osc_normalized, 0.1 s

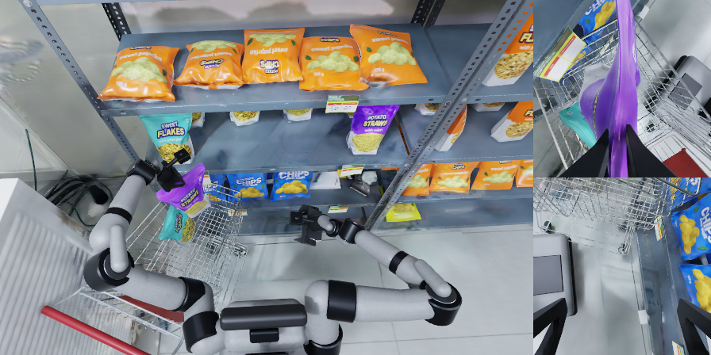R 341 -138 45, 22 58 -79, 97 -14 18, 89. L 494 272 143, 17 -38 -91, -80 -59 9, 10. Camera -93 -9 1124, 52 -2 -86, -6 -100 -1

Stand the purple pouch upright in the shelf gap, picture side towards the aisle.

[0.025, 0.032, 0.077, 0.137, -0.041, -0.019, -0.98, -0.019, -0.092, 0.097, 0.008, -0.017, -0.069, 1.00]
